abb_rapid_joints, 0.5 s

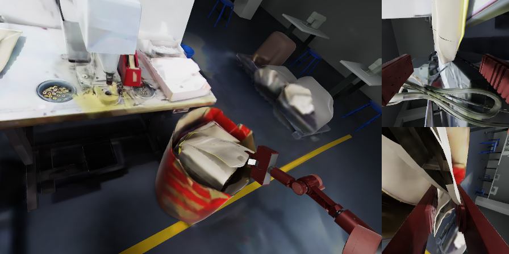R joints 89 -28 -70 -90 55 13 -76, 500 -758 -76, 78 -19 -59, 58 -14 80, 18. L joints 32 78 -73 -88 6 26 67, 821 410 65, 97 -11 -21, -21 3 -98, 77. Base. Head -35 55. Camera 322 -25 572, 44 -55 -71, -42 -83 37
T_ROB_R: MoveAbsJ [88.7,-27.7,-70.1,-89.8,55.2,13.4,-75.9], vmax, fine, tool0;
T_ROB_R: g_MoveTo 17.6;
T_ROB_L: MoveAbsJ [31.7,77.9,-72.7,-88.0,6.3,26.1,67.0], vmax, fine, tool0;
T_ROB_L: g_MoveTo 76.6;
Set_base [0.0,0.0,0.0];
Set_head [-34.9,55.0];

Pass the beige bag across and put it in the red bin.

T_ROB_R: MoveAbsJ [109.1,-24.9,-94.2,-78.2,59.2,13.3,-77.9], vmax, fine, tool0;
T_ROB_R: g_MoveTo 0.0;
T_ROB_L: g_MoveTo 77.5;
Set_base [-0.1,0.1,0.0];
Set_head [-34.8,54.9];
